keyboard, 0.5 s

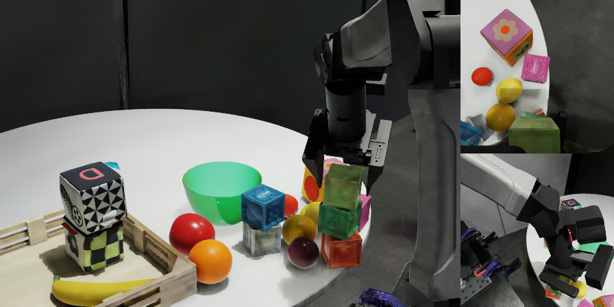R 185 430 840, 18 88 44, 93 -1 -36, 74. Camera 570, 0 41 91, 100 0 0

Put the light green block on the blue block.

> x35
